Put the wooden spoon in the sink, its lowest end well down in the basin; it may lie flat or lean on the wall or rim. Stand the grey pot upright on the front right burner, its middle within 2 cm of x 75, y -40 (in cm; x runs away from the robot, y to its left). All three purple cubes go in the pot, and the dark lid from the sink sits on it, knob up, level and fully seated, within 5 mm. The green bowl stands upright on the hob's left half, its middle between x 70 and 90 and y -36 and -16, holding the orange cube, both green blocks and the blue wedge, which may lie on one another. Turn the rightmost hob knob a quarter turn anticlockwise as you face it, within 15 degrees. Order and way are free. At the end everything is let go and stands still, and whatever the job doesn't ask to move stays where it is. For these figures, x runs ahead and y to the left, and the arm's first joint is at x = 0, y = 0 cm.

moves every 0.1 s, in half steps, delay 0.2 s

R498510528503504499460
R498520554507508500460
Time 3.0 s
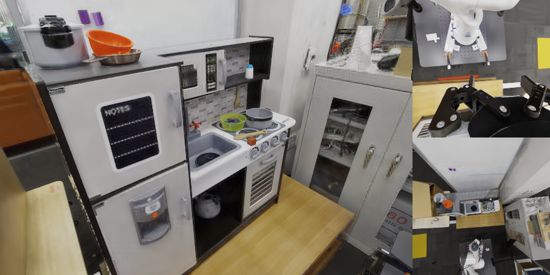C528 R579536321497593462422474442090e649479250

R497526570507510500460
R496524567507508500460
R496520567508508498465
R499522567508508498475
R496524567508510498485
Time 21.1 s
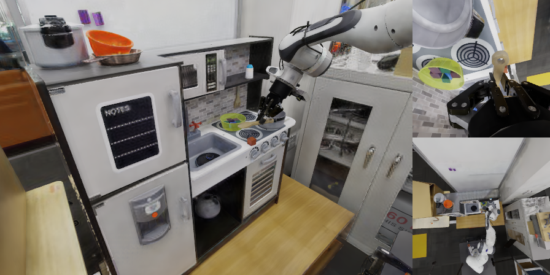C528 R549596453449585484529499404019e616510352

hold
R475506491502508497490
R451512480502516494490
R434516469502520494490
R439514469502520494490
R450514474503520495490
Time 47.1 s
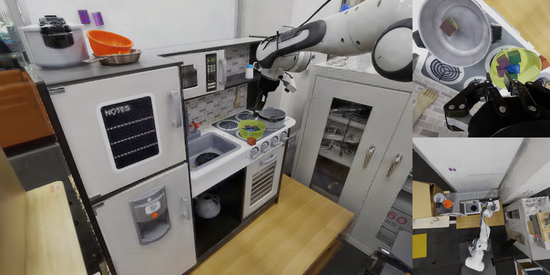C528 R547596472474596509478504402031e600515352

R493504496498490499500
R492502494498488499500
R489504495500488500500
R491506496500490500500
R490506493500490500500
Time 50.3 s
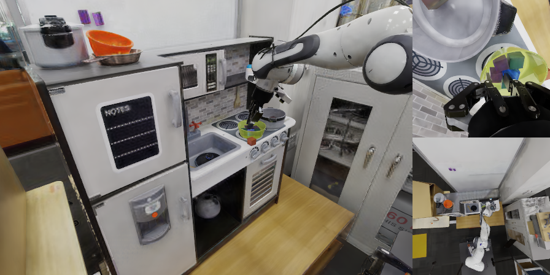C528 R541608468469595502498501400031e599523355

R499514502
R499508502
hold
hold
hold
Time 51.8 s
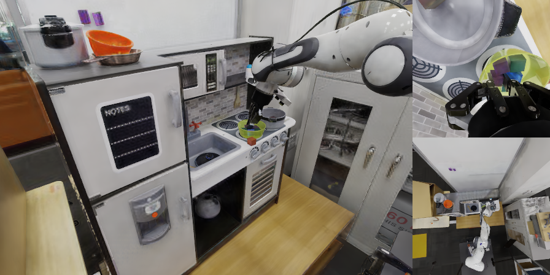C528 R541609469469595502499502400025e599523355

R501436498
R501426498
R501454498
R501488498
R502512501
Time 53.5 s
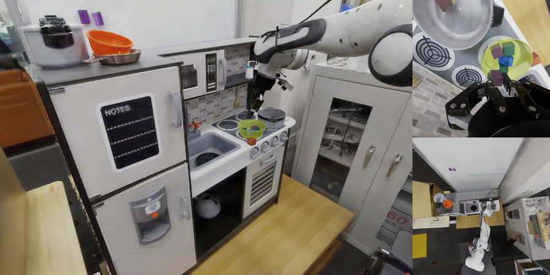C528 R543594470469595504490501400025e600518353

R524488521498538503490
R526490522499538502490
R526490519499538502490
R524490518496536502490
R527494520496536502490
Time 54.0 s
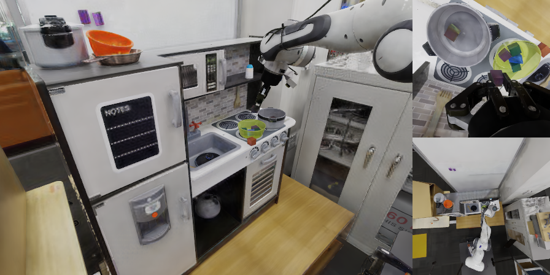C528 R550590476470595513457498410025e601516352

R529496524497538501490
R526498527499538502490
R522502524499538502490
R527512525498536503490
R528518526496536502490
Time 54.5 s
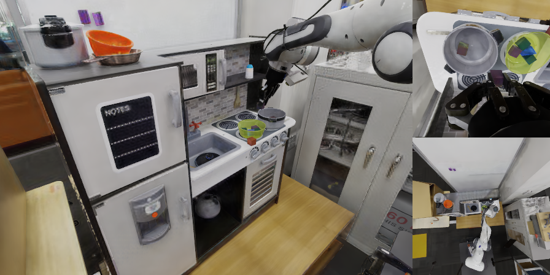C528 R558589482475595520428495430025e601516352

R525538524499534502490
R520552520499530502490
R508538510500516500490
R504530505500506500490
R502524504500504500490
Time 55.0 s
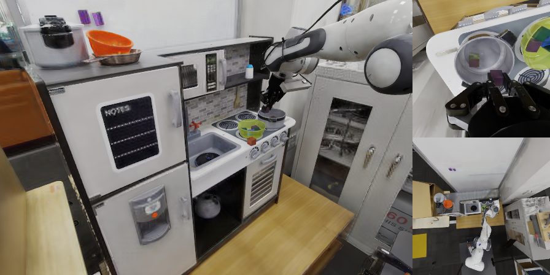C528 R564597488480595525411493454025e600521354

R503536502
R502532504500504500490
R499518502
R497512501
R499516502
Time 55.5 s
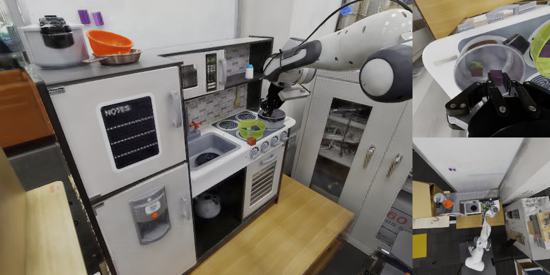C528 R565605488481595525410493458025e600524355

R499518502
R499510502
R500508500
R500512500
R500514500
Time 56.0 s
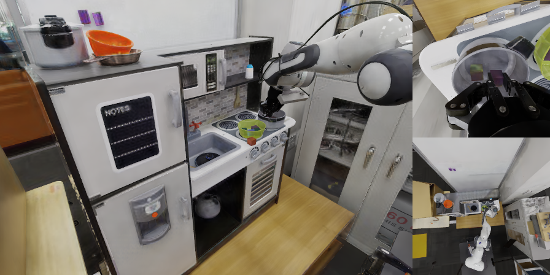C528 R565608488481595525409493458025e600526356

R499506502
hold
hold
hold
hold
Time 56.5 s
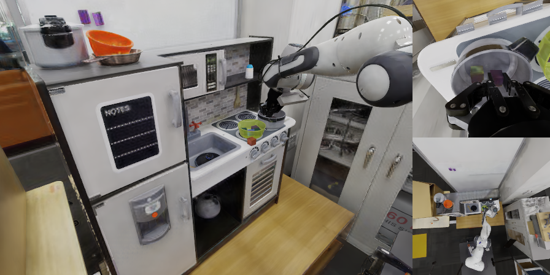C528 R565610489481595525409493458025e599527356

hold
hold
hold
R498500499500500500514
R498500499500500500507
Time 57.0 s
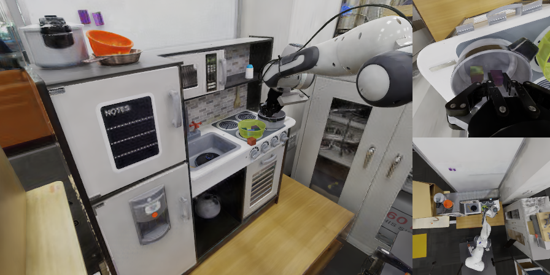C528 R565610489481595525409493458025e600527356

R502480497500500500507
R504460493
R503440485
R496436481
R483448472498502496500
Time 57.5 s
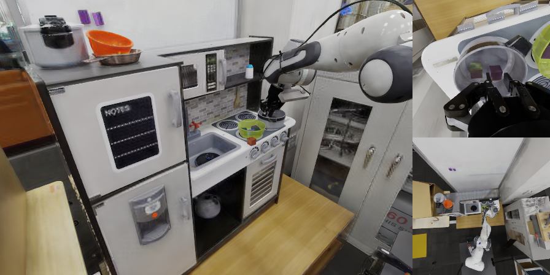C528 R565604488481595525409493458031e599523355

R472458462494504494500
R459480454494506491500
R454494453497506491500
R476506472497504493500
R478510478499504494500
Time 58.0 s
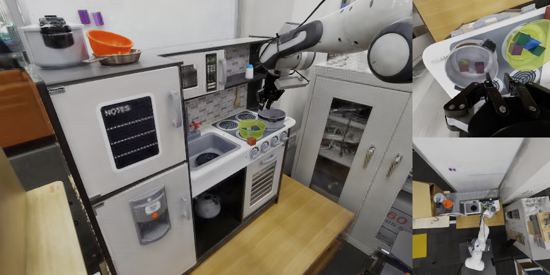C528 R558593479485596522408494460031e596513349

R484512480498504496500
R474514473497504493500
R479508481
R489506488
R495508489498502499500
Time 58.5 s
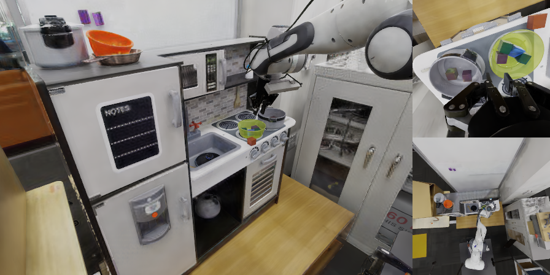C528 R551595473489597520407498463031e592510346

R489508488
R486506488499502497500
R491506489
R494506491499502497500
R491506492
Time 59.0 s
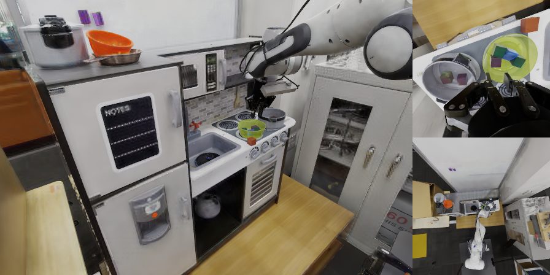C528 R549597470491598519407498464031e590509345

R494506494
R498504496
hold
hold
hold
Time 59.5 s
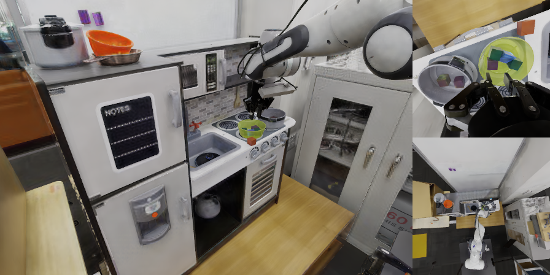C528 R547598468492598519406499465031e589509344

hold
hold
hold
hold
R500506500498500499500
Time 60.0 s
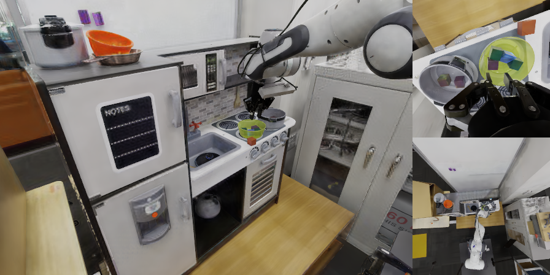C528 R548598468492598519406499465031e589509344

R500512500497500498500
R502516501494500498500
R501516503
R502514501494498501500
R500514500494498501500
R499514502494498501500
R501516503494498501500
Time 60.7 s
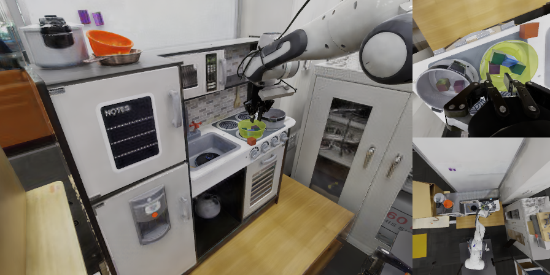C528 R548602468493599515406499465031e589511346

R497510501
R497508501
R497510501
R498516499
R499518502
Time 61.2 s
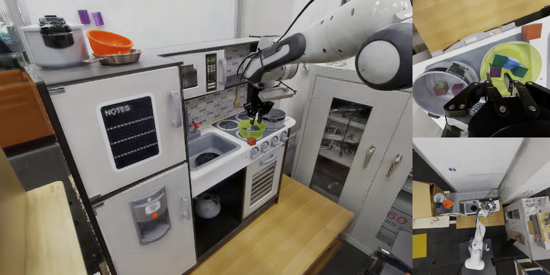C528 R548604468493599512407498464031e589514348

R498516503
R499516502
R499510502
R499510502
R499512502
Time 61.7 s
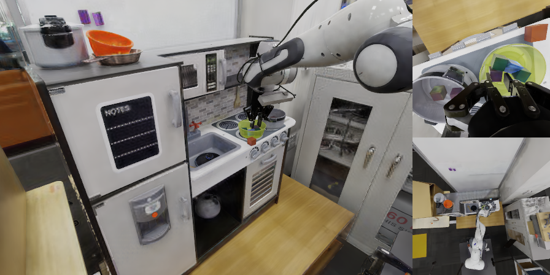C528 R548608468493599512407498464031e589516348

R499516502
R498512503
R496504502
hold
hold
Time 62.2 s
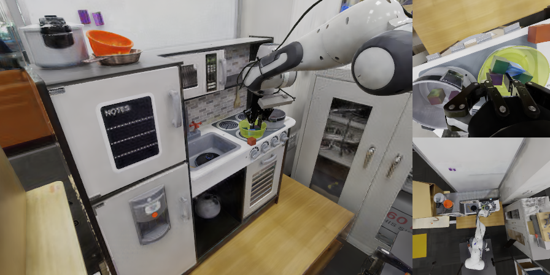C528 R548611468493599512407498464031e589517349

hold
hold
hold
hold
hold
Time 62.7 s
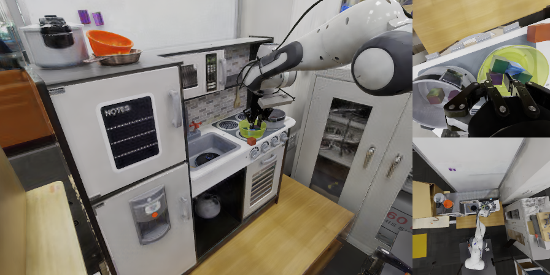C528 R548611468492599512407497464031e589517349

hold
R500500500500500500469
R502500501500500500469
R502498501500500500472
R501498498500500500476
R501490498501500498476
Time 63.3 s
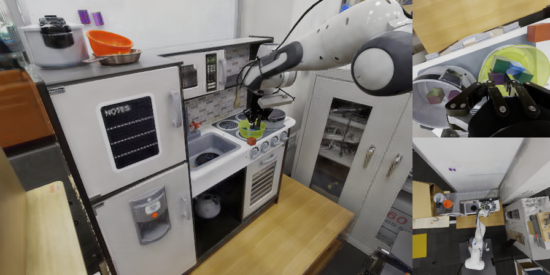C528 R548611468492599512407497464025e589517349

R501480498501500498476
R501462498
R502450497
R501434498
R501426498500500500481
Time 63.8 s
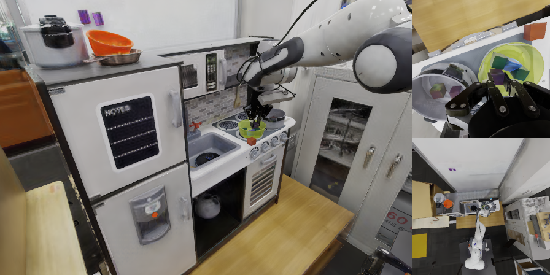C528 R548606468492599513407497464023e589515348

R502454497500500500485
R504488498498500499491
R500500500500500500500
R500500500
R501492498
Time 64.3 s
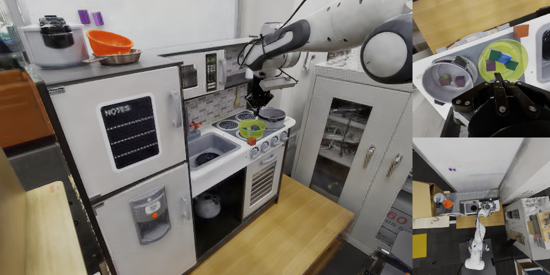C528 R548595468492599512407497463000e590511346

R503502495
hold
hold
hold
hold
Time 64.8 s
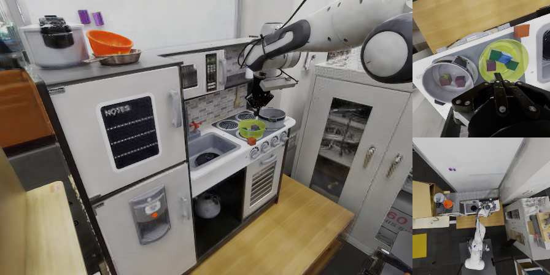C528 R548594468492599512407497463001e590511346

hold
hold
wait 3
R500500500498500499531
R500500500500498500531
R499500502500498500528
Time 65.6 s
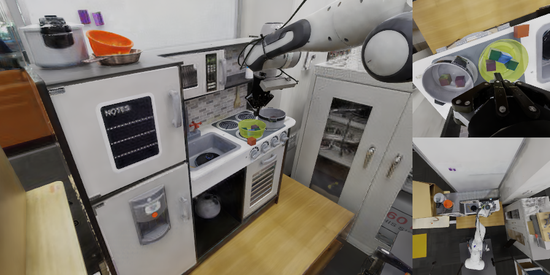C528 R548594468492599512407497463002e590511346

R499502502501498498519
R499520504504490498509
R500538507507482497500
R503552507507488500500
R502546504
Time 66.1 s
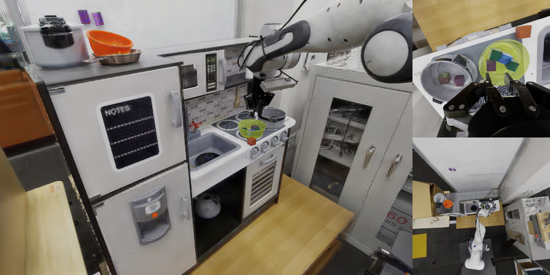C528 R548596468492599513409498458033e590511346

R499532502
R497518501
R499516502
R499516502
R499518502
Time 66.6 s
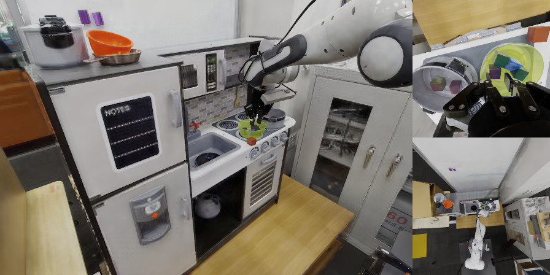C528 R548606469492598515410499455033e590513347

R499518502
R499510502
R500508500
R500512500
R500514500
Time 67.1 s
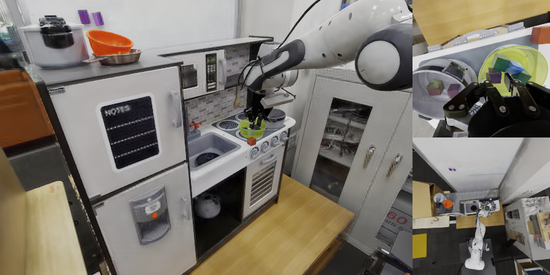C528 R548609469492598515410500456033e589515348

R499508502
hold
hold
hold
hold
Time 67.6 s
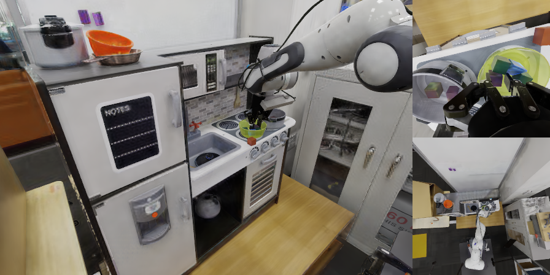C528 R548611469492598515410500456033e589515348

R500498500500498500468
R500498500500498500468
R500498500500500500472
R500500500500500500476
R500490500500500500476
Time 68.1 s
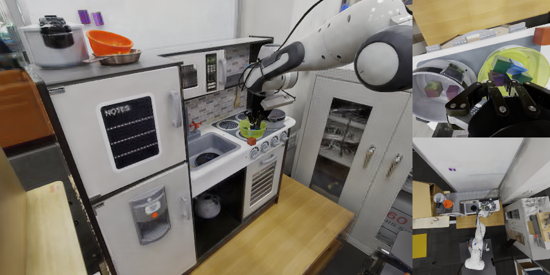C528 R548611469491598515411499455025e589515348

R500480500500500500476
R500462500
R501452498
R503438499
R503428499
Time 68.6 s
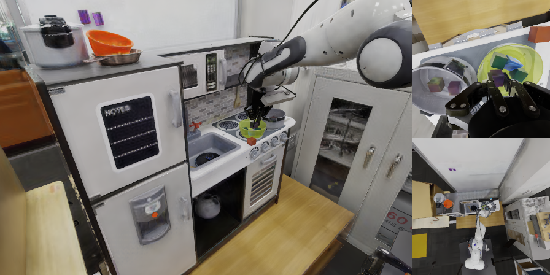C528 R548605469491598516411499455025e590513347

R503454499
R501488498
R502512501
R501508506
hold
